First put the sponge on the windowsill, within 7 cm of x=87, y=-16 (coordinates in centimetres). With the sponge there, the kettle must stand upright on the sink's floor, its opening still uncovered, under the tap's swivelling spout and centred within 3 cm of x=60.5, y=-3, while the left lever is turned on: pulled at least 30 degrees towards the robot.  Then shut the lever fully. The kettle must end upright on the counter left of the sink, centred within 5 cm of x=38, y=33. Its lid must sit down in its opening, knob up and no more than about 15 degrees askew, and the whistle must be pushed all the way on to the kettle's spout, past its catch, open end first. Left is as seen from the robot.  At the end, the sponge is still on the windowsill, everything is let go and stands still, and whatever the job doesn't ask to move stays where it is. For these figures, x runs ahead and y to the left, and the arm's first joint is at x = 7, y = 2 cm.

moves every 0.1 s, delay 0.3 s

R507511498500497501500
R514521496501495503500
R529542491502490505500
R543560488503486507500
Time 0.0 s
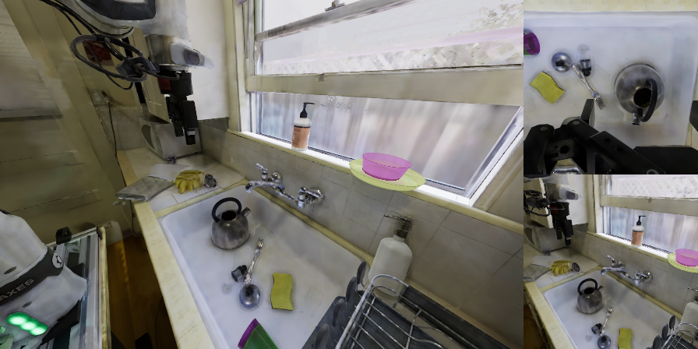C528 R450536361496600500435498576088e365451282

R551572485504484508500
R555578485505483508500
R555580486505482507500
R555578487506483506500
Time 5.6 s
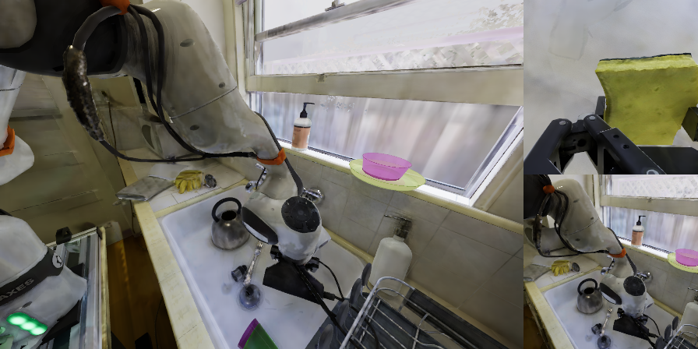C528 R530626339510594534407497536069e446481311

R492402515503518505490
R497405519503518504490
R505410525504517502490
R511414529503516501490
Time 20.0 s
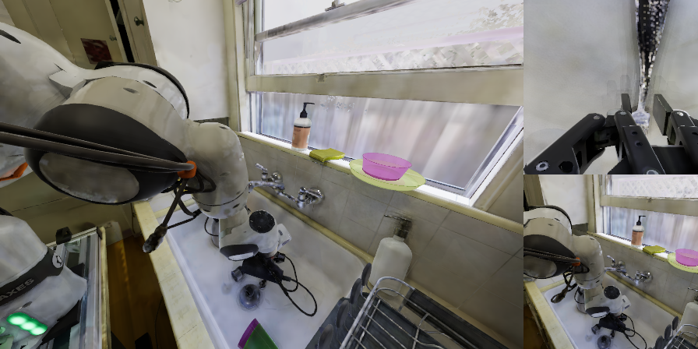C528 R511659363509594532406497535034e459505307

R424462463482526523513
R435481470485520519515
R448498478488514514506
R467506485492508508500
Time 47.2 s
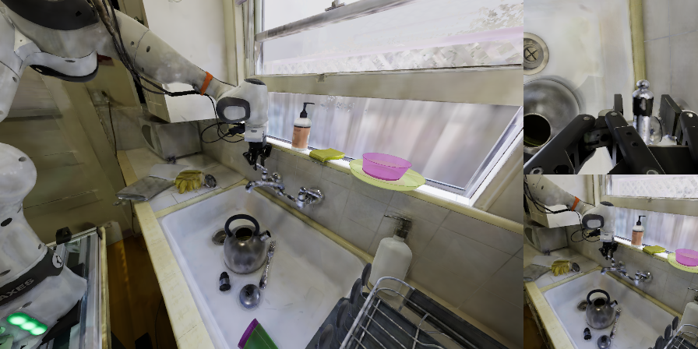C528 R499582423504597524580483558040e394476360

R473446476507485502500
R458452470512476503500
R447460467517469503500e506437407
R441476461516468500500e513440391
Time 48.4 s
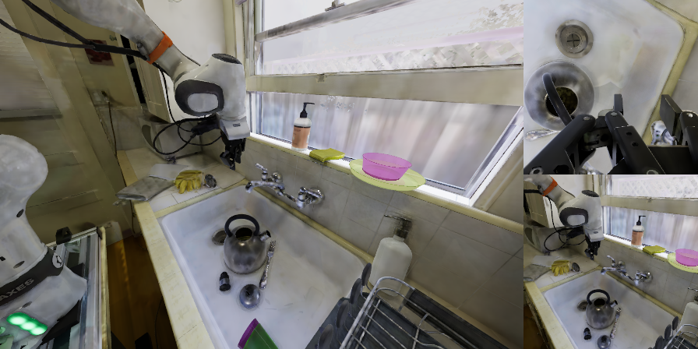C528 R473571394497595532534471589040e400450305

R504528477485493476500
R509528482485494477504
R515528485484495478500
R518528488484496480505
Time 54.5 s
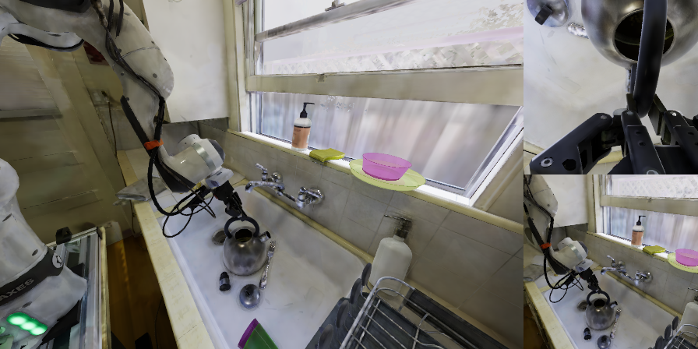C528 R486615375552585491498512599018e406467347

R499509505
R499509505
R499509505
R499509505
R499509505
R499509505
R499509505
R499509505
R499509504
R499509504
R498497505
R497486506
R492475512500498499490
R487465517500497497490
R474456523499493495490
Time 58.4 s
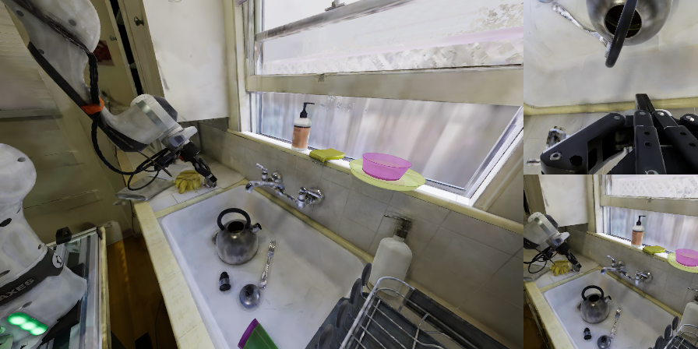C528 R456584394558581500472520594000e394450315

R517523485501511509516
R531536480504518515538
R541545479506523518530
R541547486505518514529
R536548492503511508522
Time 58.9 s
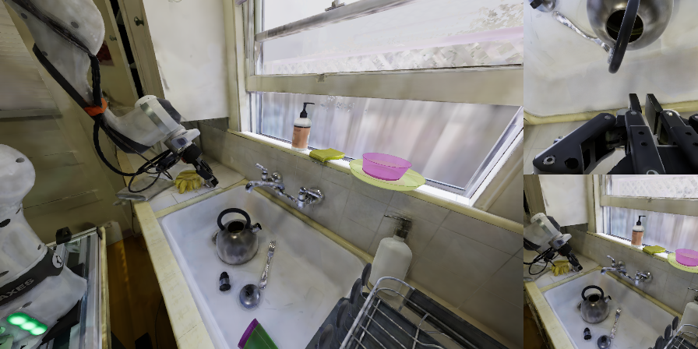C528 R461590390549587497483514598019e396451320

R521536499501504504514
R509524502499501502505
R503511504
R500502504
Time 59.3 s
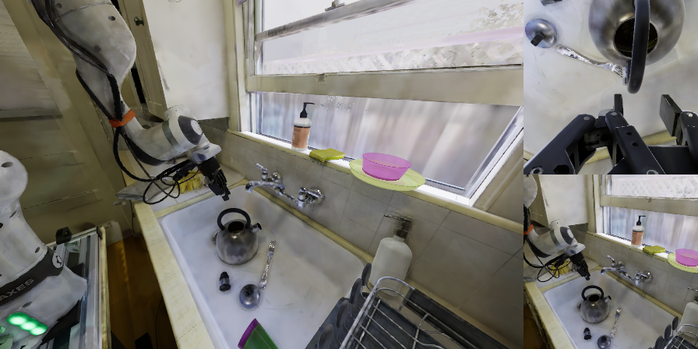C528 R471601386540591495495508600045e398455330

R498499504
R496498503
R496499502
R496499500
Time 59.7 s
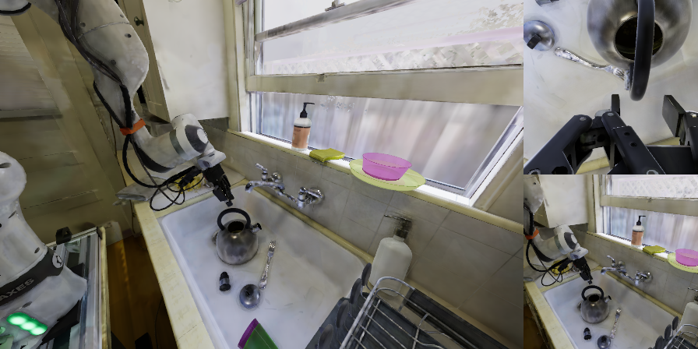C528 R472604386540591494496508600045e399458335

R498499499
R498499498
R499499498
R499499498
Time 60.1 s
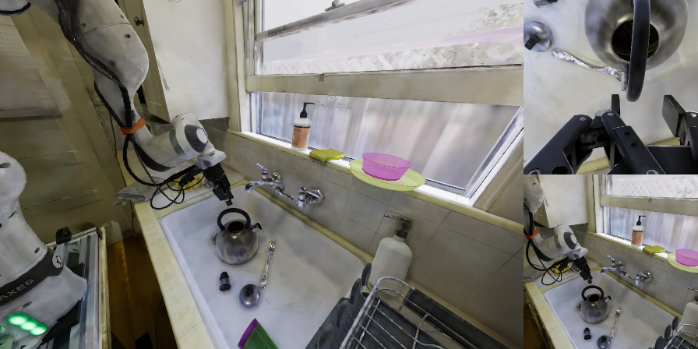C528 R472604387539592495495508600045e399458336

R499499498
R499499498
R499499498
R499499498
R499499498
R499499498
R498499498
R498499499
R498499499
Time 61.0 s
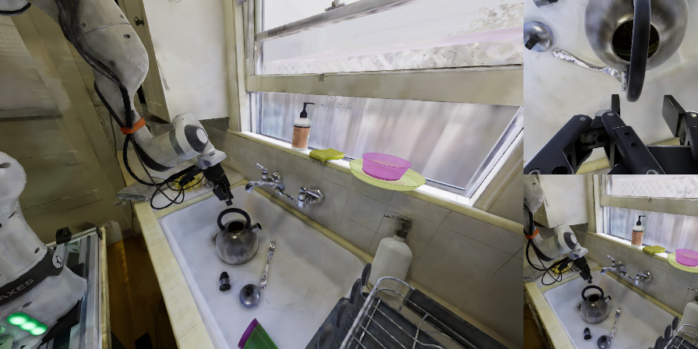C528 R472604387539592494495509599045e399458335

hold
hold
hold
hold
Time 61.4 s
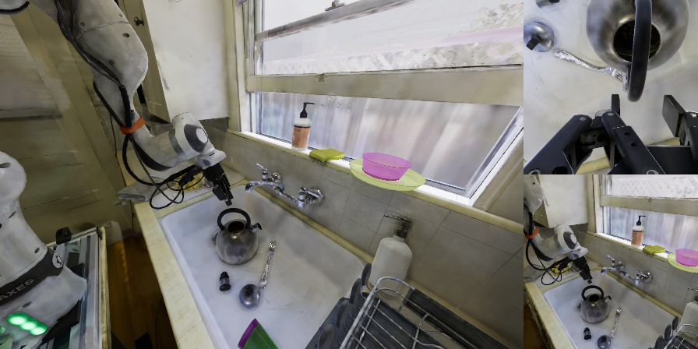C528 R471604387539592494495509599045e399458335

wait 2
R505515500
R508531499
R514544499
R519554501502500500500
R520545504
R517533507
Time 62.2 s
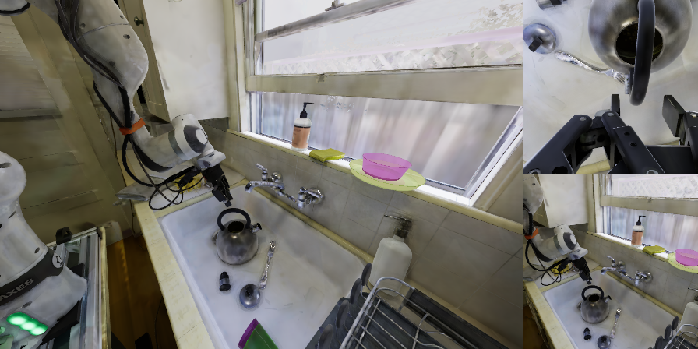C528 R471607385539592493494510599045e400460338

R512520510
R507510511503501499500
R505507510504501499460
R504506507503501500460
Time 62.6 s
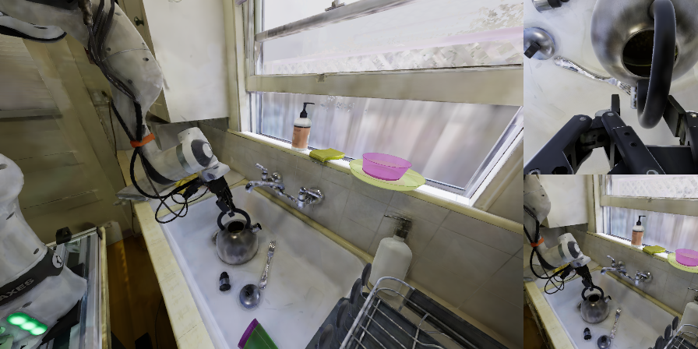C528 R474616384539592492494511599045e402465346

R504506504502501500460
R504506503502501500468
R504506502502501500478
R503506501501501500482
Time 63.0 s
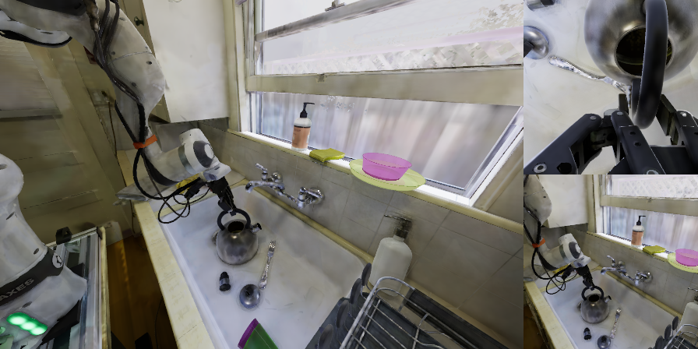C528 R475616386539592494494509599022e402466347

R503506501501501500482
R503506501501500500482
R502495501
R501483501
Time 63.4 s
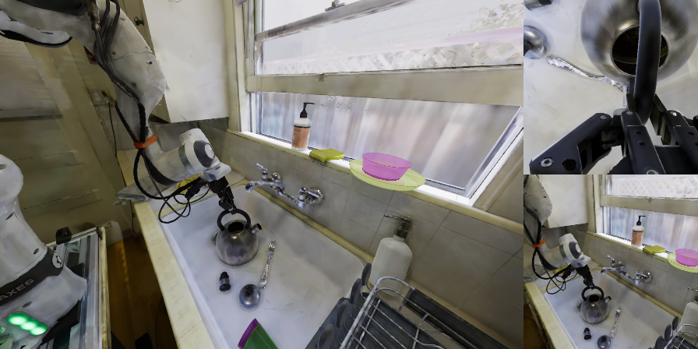C528 R475616386539592494494508599018e402466347

R494471501497496501490
R488459502495493502490
R473442503492488503490
R459429504492484504490
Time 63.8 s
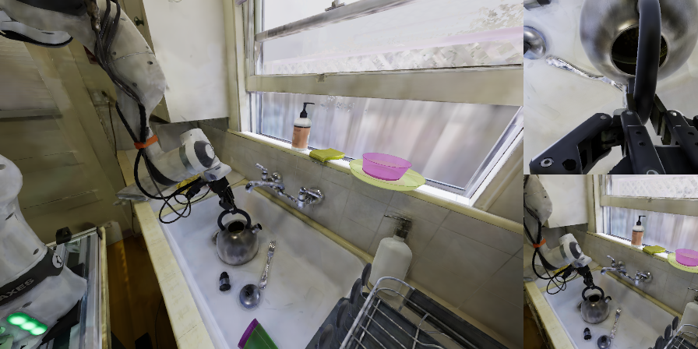C528 R475616386539592495495508600018e402465345

R445419502492481505490
R436413498492479506490
R429411495492478506490
R427411493492477507490
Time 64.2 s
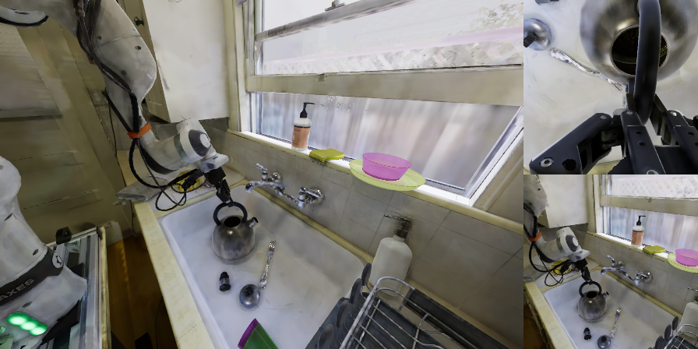C528 R466602390538592492481516597018e399457332

R425414494494476506490
R424418495495476506490
R421426498498476505490
R419432501500476505490
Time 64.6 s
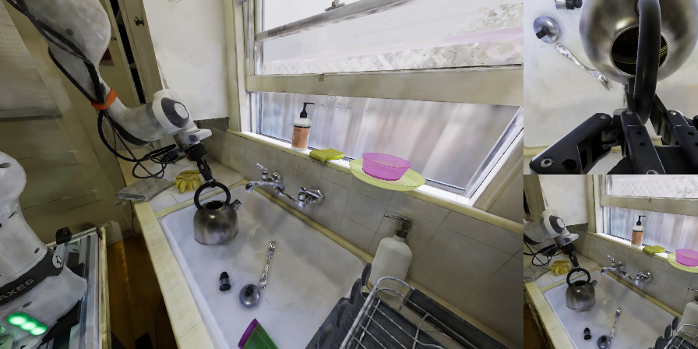C528 R449583393535593492463522590018e394450312

R417443506504476503490
R416452509506476502490
R418467512508478501490e498506456
R420479514510480500490e496505469
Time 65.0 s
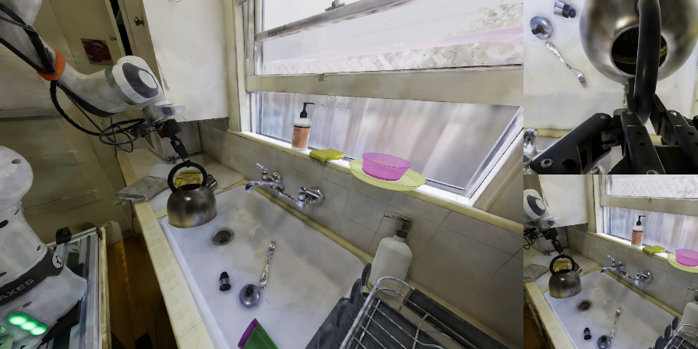C528 R426565397533595500444519581018e391448293

R434494513510483499490
R446505513510486499490
R463512509508490499490
R476516508506493499490
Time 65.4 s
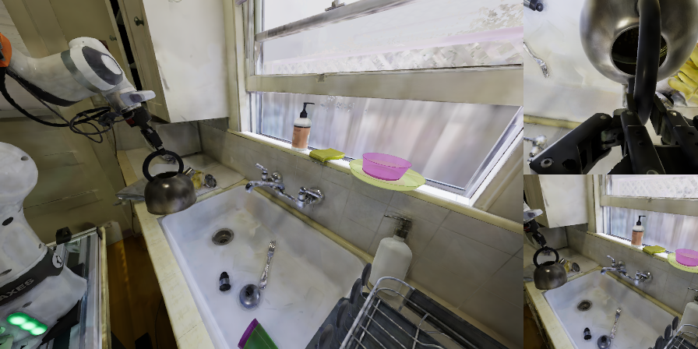C528 R399560403530594516428512568018e389448286

R486517507505495498490
R491516507504496498490
R495514506503497498490
R497513506503498498490
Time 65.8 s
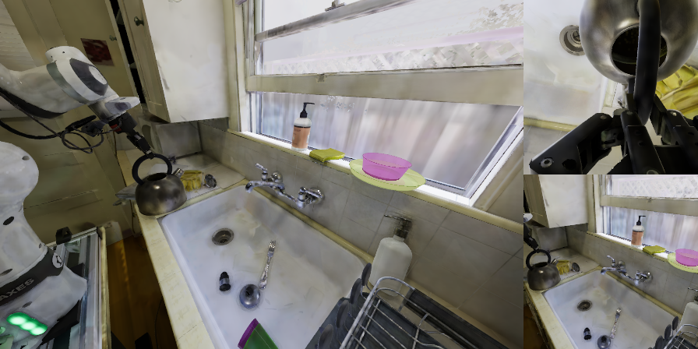C528 R391567404529593522423509564018e388448288

R498510502
R497507500
R497507498
R498507498
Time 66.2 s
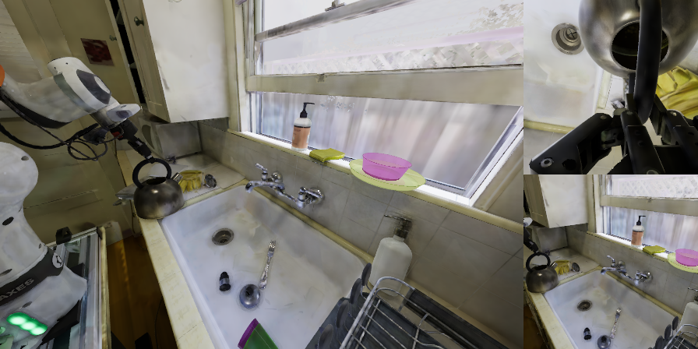C528 R391569406529592525423508563018e387448292

R498507498
R498507498
R498507497
R498507497
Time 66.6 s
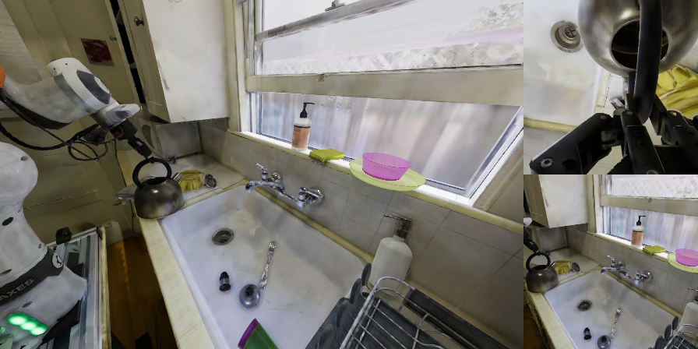C528 R391569407530592525423508563018e387447292

R498507497
R498507497500499500522
R498507497500499500522
R498507497500499500522
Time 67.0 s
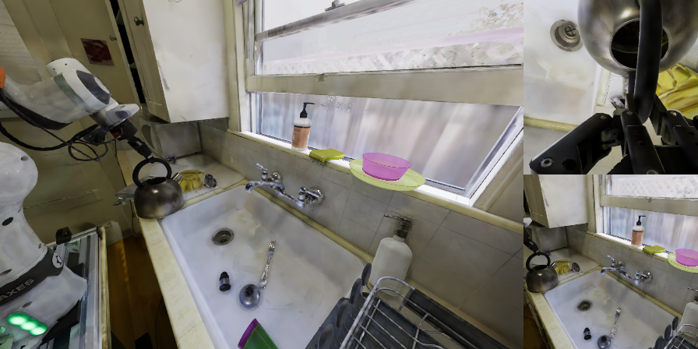C528 R391569407530592525423508563018e387447292

R500504498500499500513
hold
R502495500
R502495500
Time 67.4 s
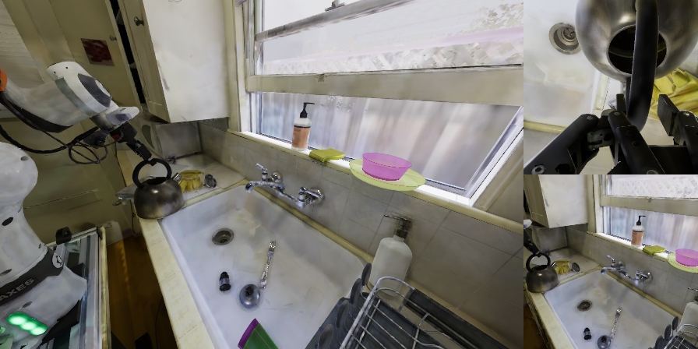C528 R390572406529592525422508562041e387447293

R501495500
R501495500
R501495500
R501496499
R501498499
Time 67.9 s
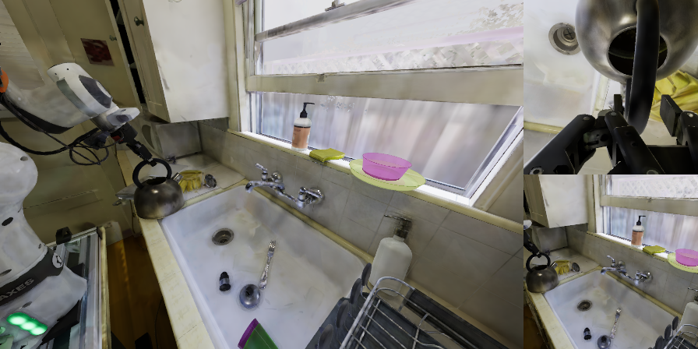C528 R390572406529592525422508562041e387447294

R501500498
R501501498
R501501497
R501501498
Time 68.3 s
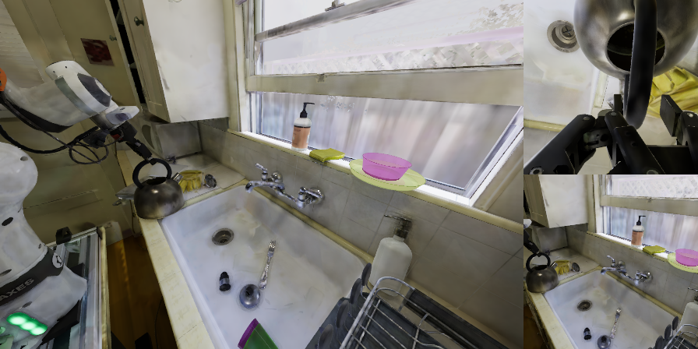C528 R390571406529592526422507562041e387447292

R499484497
R497467497498499499500
R502450504495497499500
R505438514493495499500
R522452522488492498505
R537471527482489497505
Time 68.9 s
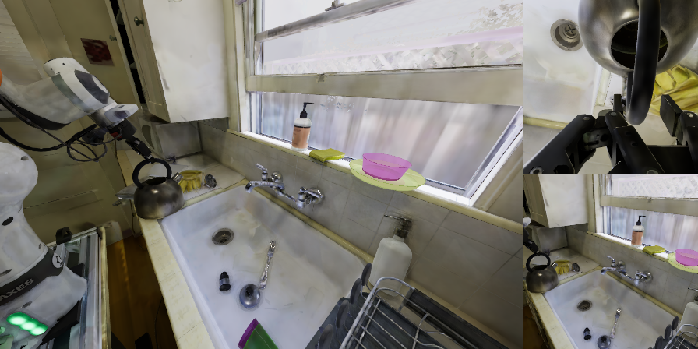C528 R391566406531592525422509562041e388448289

R549507513476487498505
R553536500472486499500
R552558487471486500500
R551566479472486500500
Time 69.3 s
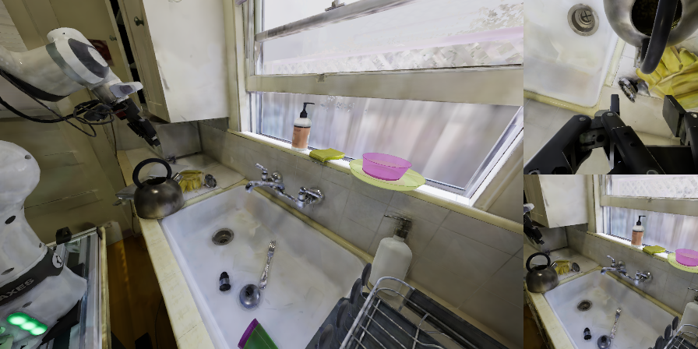C528 R404553409532594515416521551046e390448290

R550568473473487501500
R549567471474487501500
R549567470476487502505
R549568471477487503505
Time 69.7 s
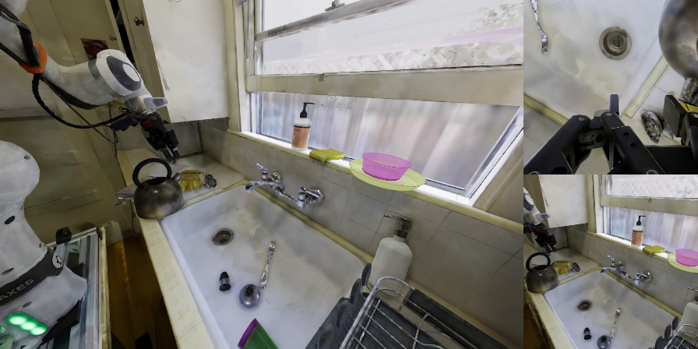C528 R420571400532594493411533531047e390448303

R550570471478487503500
R551572471478487504500
R551574472478487504500
R552575473478487505500
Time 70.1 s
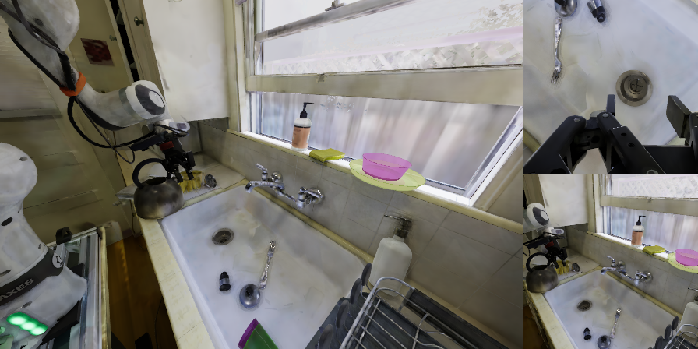C528 R432588388531592476407535514052e391450317

R551578473478487507504e521549586
R550580473478487508500e527558583
R545584473479487511505
R540588473479486513500
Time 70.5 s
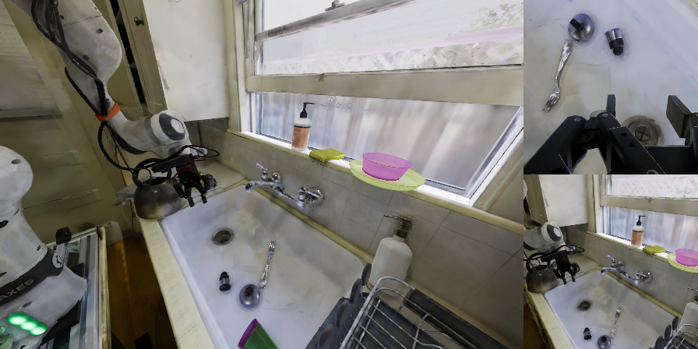C528 R446606375530586459405531495053e394458336

R532592472480486515500
R526596472482487516500
R520589474487490514500
R516581476491493511500
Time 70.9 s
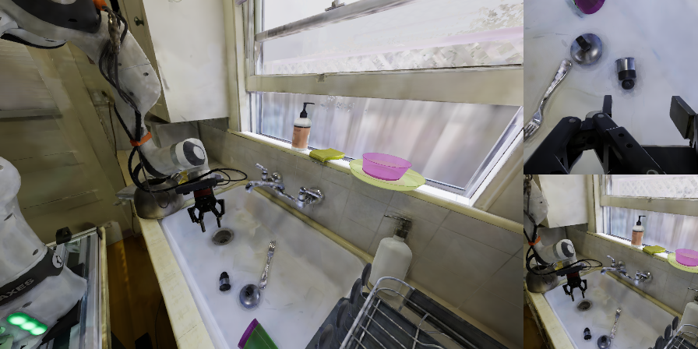C528 R460630361526577442404514476058e403476355

R510558487495496507500
R505537498498497504500
R501521508
R499512511
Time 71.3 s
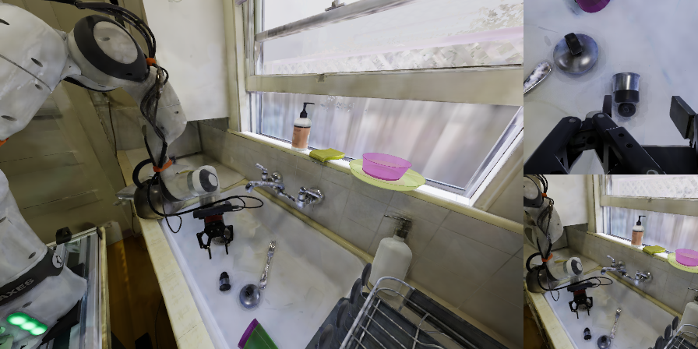C528 R465648351522573435405502469058e411490364

R497509510
R497509507
R497509505
R497508502
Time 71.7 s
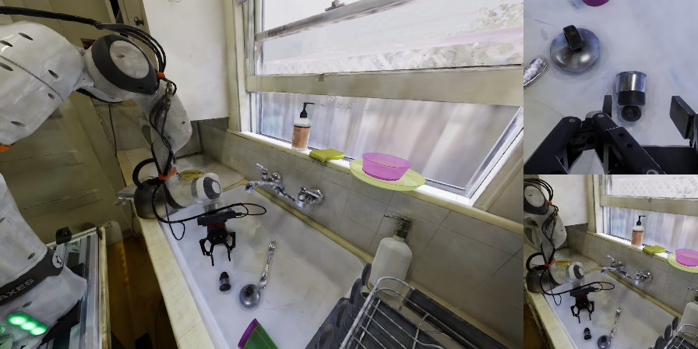C528 R466651352523573436405501467058e412495367

R499507501
R499505500
R500502500
hold
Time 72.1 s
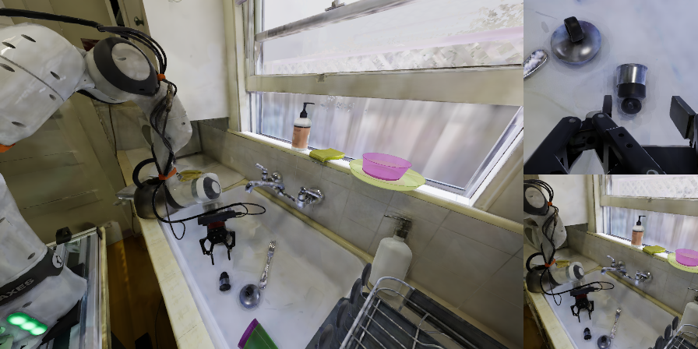C528 R465652353523573436406500467058e412496367

hold
hold
hold
hold
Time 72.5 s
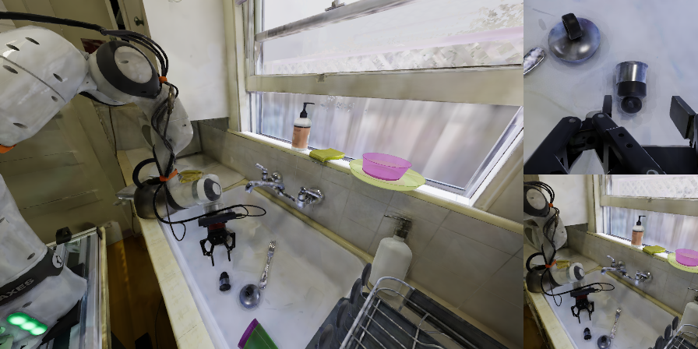C528 R465653353522574436405500468058e414498367

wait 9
R503508493500501500500
R506518486
R509527479500502500500
R512535473
R513538471
R516539472
R515530481
R513520489
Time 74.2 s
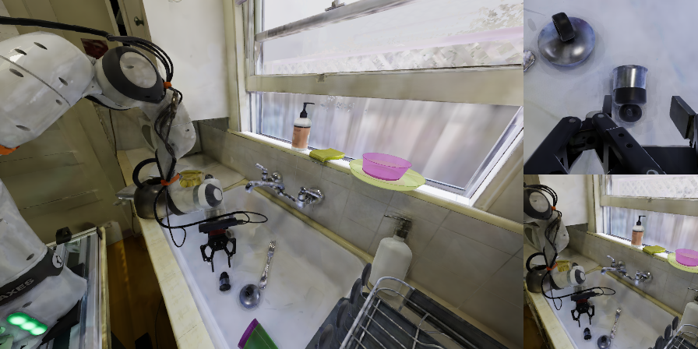C528 R466659347519574436405499470058e416501367

R511511497499499497500
R510505502499499497500
R509503502499499497460
R508503500499499498460
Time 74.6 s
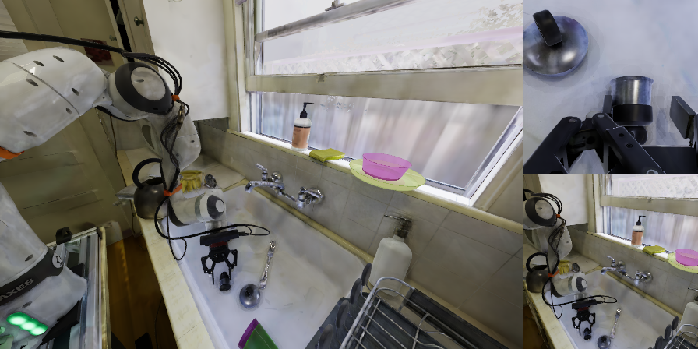C528 R467665342518574436404498471058e419507368

R506503497499499498460
R506503497499499498460
R506503496499499498462
R506503496499499498462
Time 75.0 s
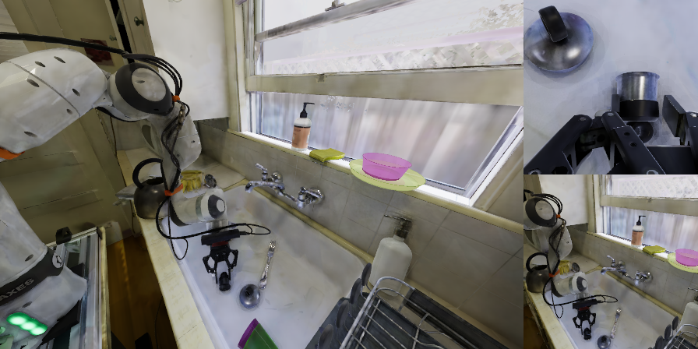C528 R468665344519575436404499471038e419507368

R506503496499499498462
R505503497
R502485503500500498490
R499466508502501498490
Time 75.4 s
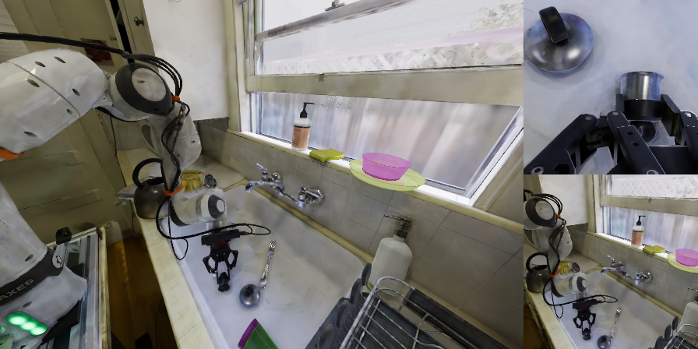C528 R469665343519574436405499470038e419507368

R492444524506504497490
R483424537511508496490
R472416551515512496490
R462415557518515497490
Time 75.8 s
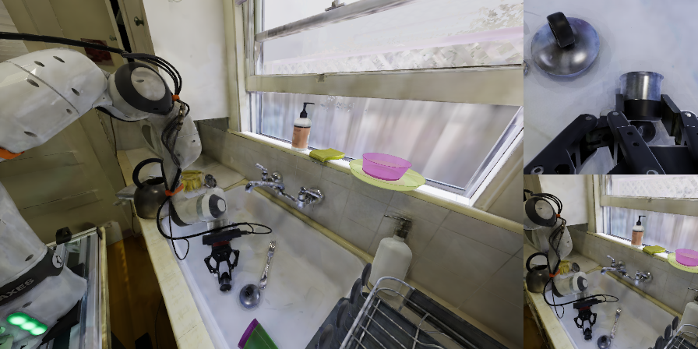C528 R471662345520575437405501470038e417502367

R455420560520517498490
R451425559520518499490
R451427557520519499490
R453427555520518500490
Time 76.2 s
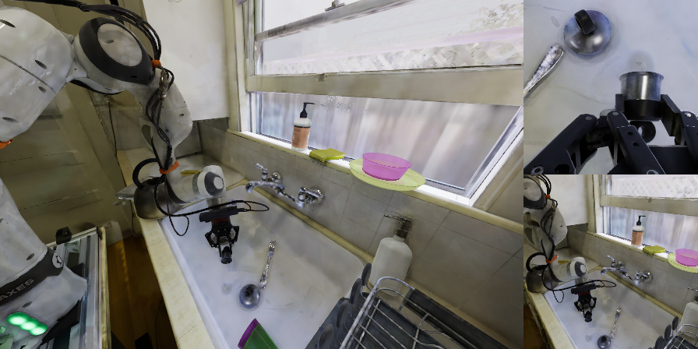C528 R467643365520585451402512481038e412485360

R455425553520518500490
R456424551520517501490
R456423549520516501490
R456423548520516502490
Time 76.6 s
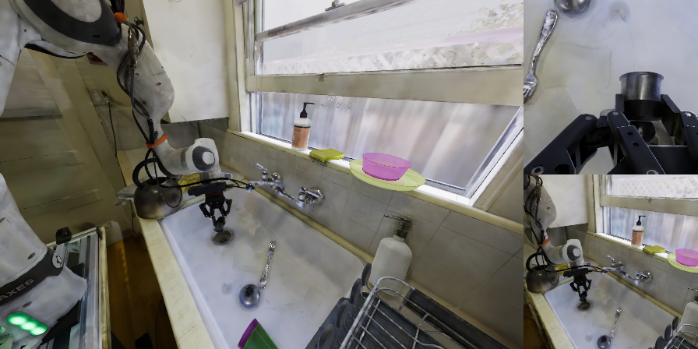C528 R457624386516594469401517501038e405470349

R453425547520516503490
R450428547520516503490
R442436546520517505490
R435444547520517506490
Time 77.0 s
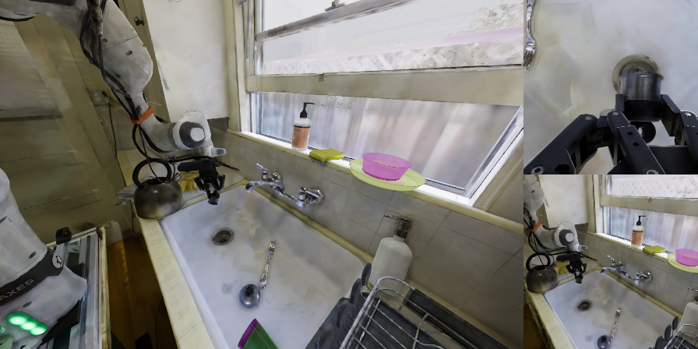C528 R447601407514599491404515522038e398459336

R425458545520517508490
R420469544520517509490
R425483533517515509490
R434492523513513509490
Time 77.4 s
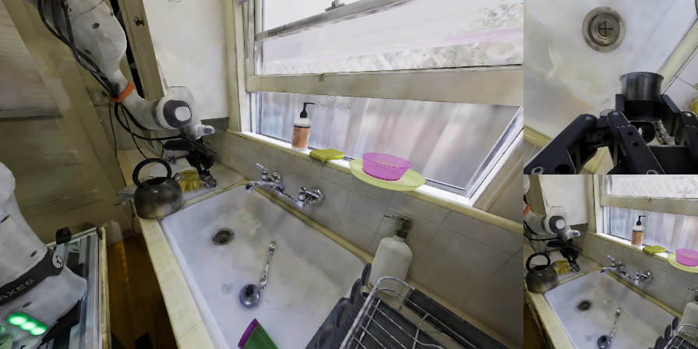C528 R429586424509599510408505540038e393454329

R457496509508509507490
R477497500505505505490
R490496496503503503490
R495496495502502502490
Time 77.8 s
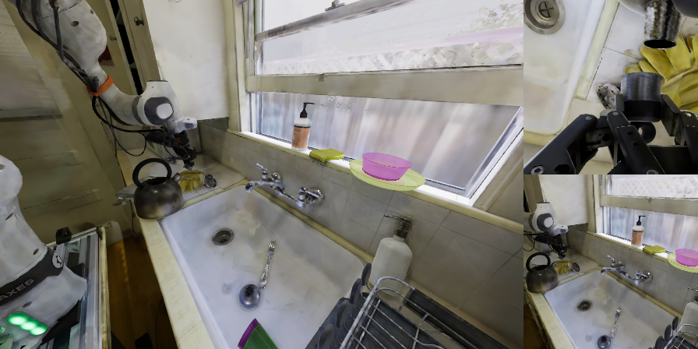C528 R412584433504598521413494549038e390453328

R495495495
R495495495
R495495495
R495495496
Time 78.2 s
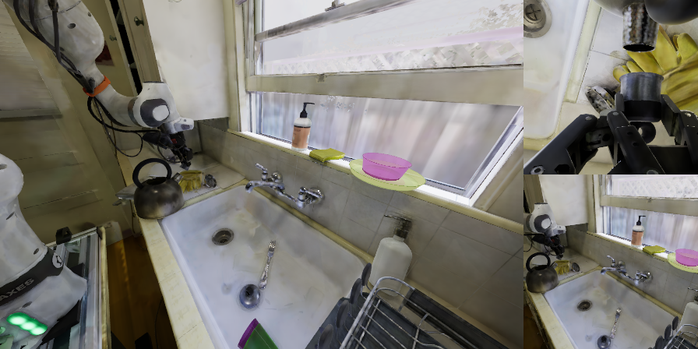C528 R411584433503597522414491551038e389453327

R496496497
R498498498
hold
hold
